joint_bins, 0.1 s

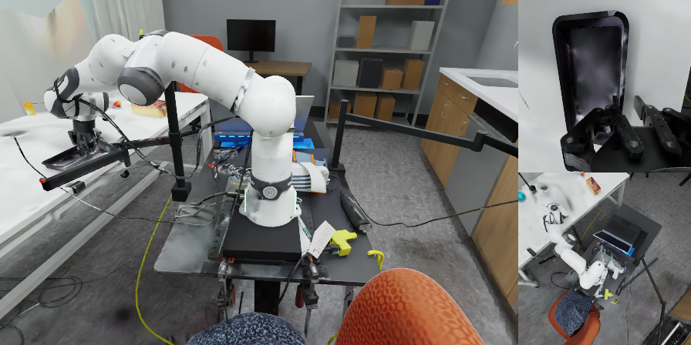R joints -93 65 -33 -67 46 134 -122, 747 -326 34, 25 -5 -97, -94 23 -25, 32. Camera 2 737 563, 4 -87 -48, -100 -5 1

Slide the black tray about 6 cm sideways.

128 129 128 129 128 128 128 93
